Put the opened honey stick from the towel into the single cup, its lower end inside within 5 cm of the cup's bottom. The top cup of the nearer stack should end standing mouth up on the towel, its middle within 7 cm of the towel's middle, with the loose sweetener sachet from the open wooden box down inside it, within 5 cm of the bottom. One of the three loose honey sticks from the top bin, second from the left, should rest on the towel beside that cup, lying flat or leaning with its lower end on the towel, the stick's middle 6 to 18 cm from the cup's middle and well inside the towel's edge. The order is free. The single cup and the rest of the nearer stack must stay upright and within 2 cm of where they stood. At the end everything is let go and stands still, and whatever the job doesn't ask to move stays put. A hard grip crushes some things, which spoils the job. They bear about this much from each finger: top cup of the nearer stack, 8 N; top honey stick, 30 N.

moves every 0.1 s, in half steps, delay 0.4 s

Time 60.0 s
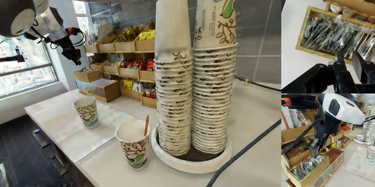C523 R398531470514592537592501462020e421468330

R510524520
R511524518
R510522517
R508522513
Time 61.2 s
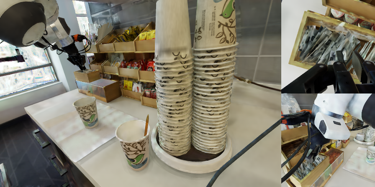C523 R400540475514592537593501462020e422473335

R502506504
hold
hold
hold
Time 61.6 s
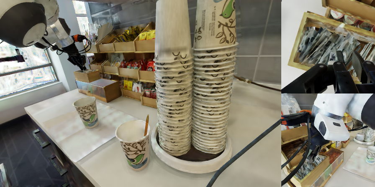C523 R401540476515592537593500463020e422473335

hold
hold
R500498500500500500484
R501498498500500500484
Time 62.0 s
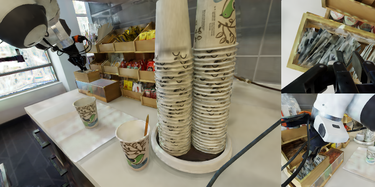C523 R401541476515591538593500463020e422474336

R501498498500500500488
hold
hold
hold
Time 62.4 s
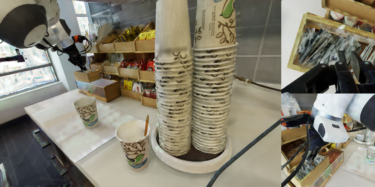C523 R401541476515591538593500462011e422474336

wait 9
R501492498
R502486497
R504480498
R505478496
R505484494
R503490492
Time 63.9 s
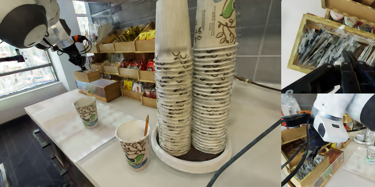C523 R401541476515591538593500462004e422474336

R502496491
R500498490
R500498490
R500498490
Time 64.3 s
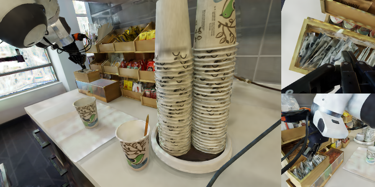C523 R402538477515591539592502462004e423473335

R502498491
R503498492
R504498495
R502498497
hold
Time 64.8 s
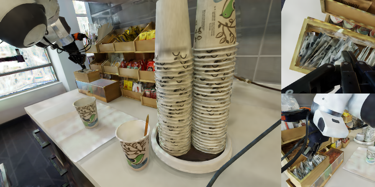C523 R401538477515591539592502462004e423473335

hold
hold
hold
hold
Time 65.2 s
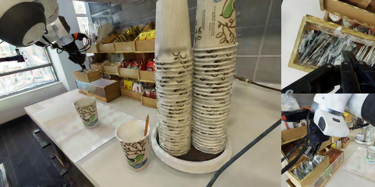C523 R402538476515591538593500462004e422473335

R500502500500500500514
R500502500500500500513
R500502500500500500510
hold
hold
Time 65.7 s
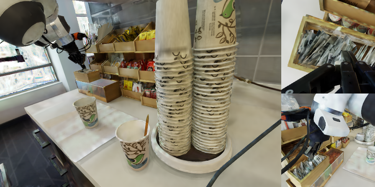C523 R402537476515591538593500462005e422473335

hold
hold
hold
hold
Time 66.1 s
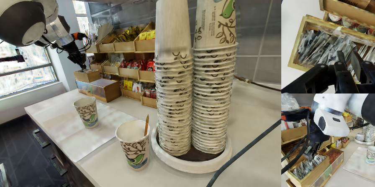C523 R402537476515591538593500462017e422473335

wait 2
R499508502
R499512502
R498518503
R495522504
R494518505
R491512506
R491508508502498501485
R490506510502498501485
R490506510502500501489
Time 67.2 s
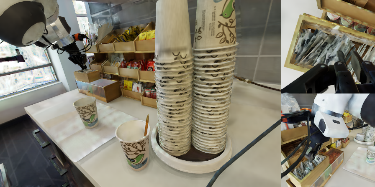C523 R403539475516592537592500462017e422473335

R490506510
R491506508
R496506509
R500506507
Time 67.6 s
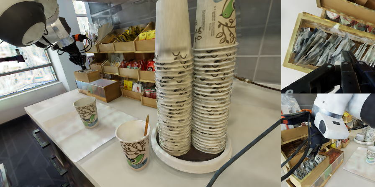C523 R403540475516592536593499462003e422473335

R501506506
R501504506
R499504504
R500504503
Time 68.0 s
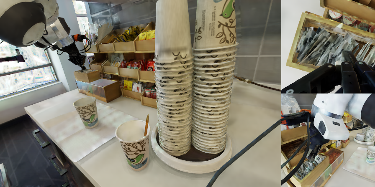C523 R401540475515592537593499463003e422473336

R499504502
R499504502
R500504500
R498504499
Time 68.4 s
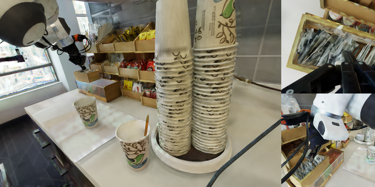C523 R401540476516592537593499462003e422473336

R498504499
R498504499
R498504499
R498504499
R498504499
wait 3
R500496497
R501490498
R502484497
R504478498
R502478497
R502478497
R502478497
R501478496
R501478496
R501480496
R500482493
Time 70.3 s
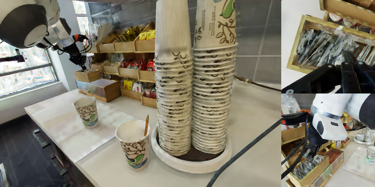C523 R402540477515592537592501462003e422474336

R500486493
R502492494
R503498492
R505500494
R504500495
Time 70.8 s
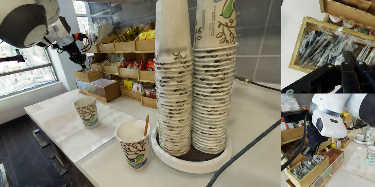C523 R402538477515591538592501461003e422474336

R504500495
R501500496
hold
hold
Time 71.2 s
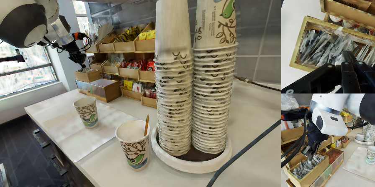C523 R402537477514592537593501462003e422473336

hold
hold
hold
hold
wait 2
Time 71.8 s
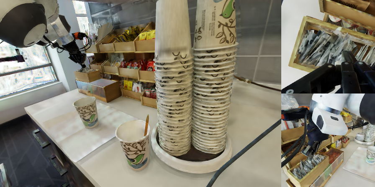C523 R402537476515592537593500462003e422473336

hold
hold
hold
R498506503
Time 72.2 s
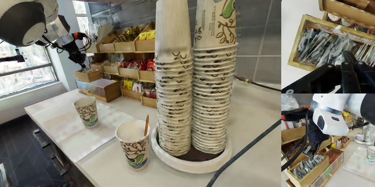C523 R402537476515592537593500462003e422473335

R498512503
R498512503
R498516503
R498520506
R498518506
R498514509
R497508510
R500508510504500501515
R500508510504500501515
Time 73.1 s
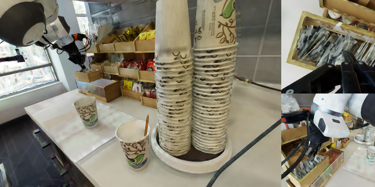C523 R402539475515592536593499463003e422473335

R500508510504500501512
R501506508
R500504507
R498502506
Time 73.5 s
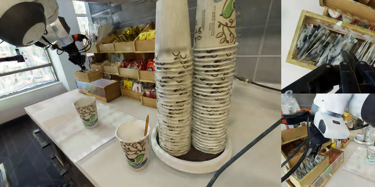C523 R401539475515592536593499463011e422473335

R498502503
R498502503
hold
hold
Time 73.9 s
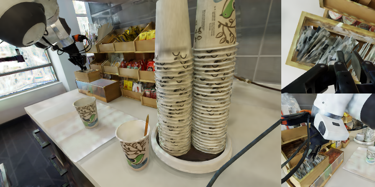C523 R402540476515592537593500462018e422473335

hold
hold
hold
hold
R499496502
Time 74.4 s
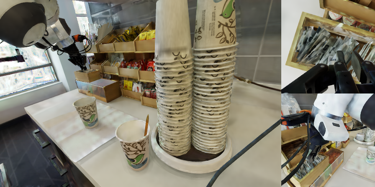C523 R402540476515591537593500462018e422473336

R499496502
R499496502
R499496502
R499496502
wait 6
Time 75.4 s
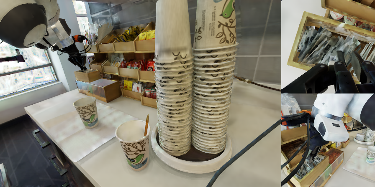C523 R401540476515591538593500463018e422474336

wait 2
R498482493
R497462488
R492440474
R492428461
R496446462
R502470467
R506492472494500495500
R506504475494498495500
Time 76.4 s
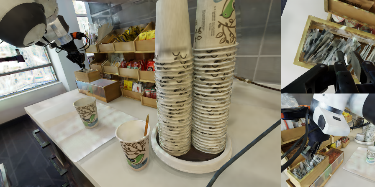C523 R400535476514591539593502463018e422473335

R506504479496498495500
R506500485
R506498492
R501496498
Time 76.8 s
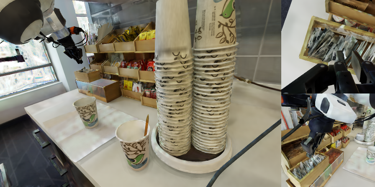C523 R399529474513591539592503462018e422471333

R499496504
R498498506
R498500506
R498500506
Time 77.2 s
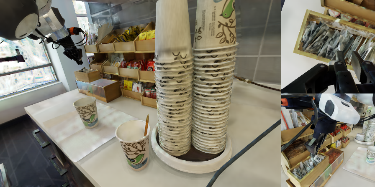C523 R400530471515592537593500462018e421469331

R499502504
R499502504
R500502503
hold
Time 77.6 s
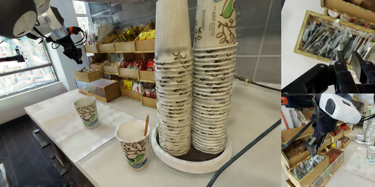C523 R400529471516591537593499463018e421468331

hold
R501520508
R502532514
R501542518
R498540519
R496534519
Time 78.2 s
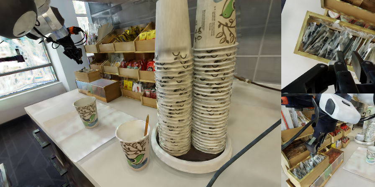C523 R400529472516591538593500463018e421469331

R496528519
R496524519
R496524519
R494518518
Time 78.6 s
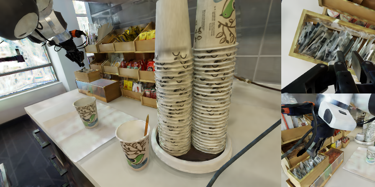C523 R401534472515592537593500462018e421470332

R492518517
R492518517
R492516517
R494514515
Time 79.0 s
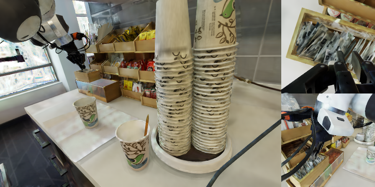C523 R402538473515592537593500463018e422471333

R492510514
R492506514
R492504514
R492504514
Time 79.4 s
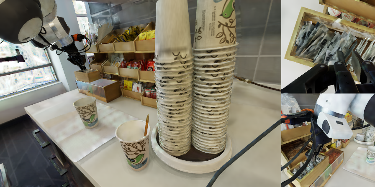C523 R402540474515592537593499463018e422471334

R493504512
R496504509
R500500507
R505498504
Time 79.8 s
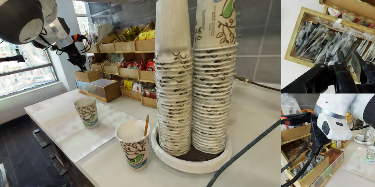C523 R401540474515592537593499464018e422472334

R504498501
R504498498
hold
hold
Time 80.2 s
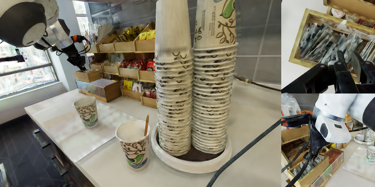C523 R400541475515591538593500463018e423473335

hold
hold
hold
hold
hold
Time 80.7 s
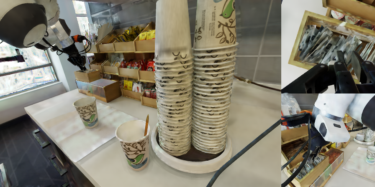C523 R401541476515591538593501463018e423474335

R501498498498500499485
R501498498498500499485
R500498500500500500489
hold
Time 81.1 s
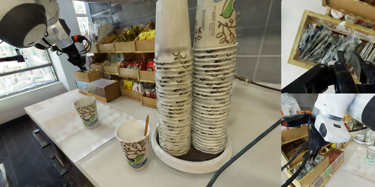C523 R401541476515591538593500463018e423474335

hold
hold
hold
hold
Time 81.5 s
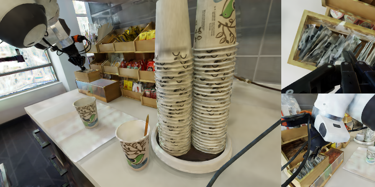C523 R401541476515591537593500462003e423473335

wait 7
R503488500
R507476500
R506476499
R504482498
R502490494
R502498491
R502500491
R502500491
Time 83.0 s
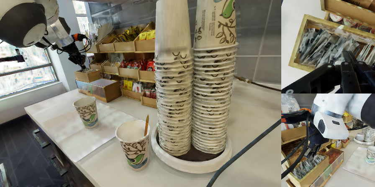C523 R401538476515591538592501462003e422473335

R502500491
R500500493
R499500494
R498502496
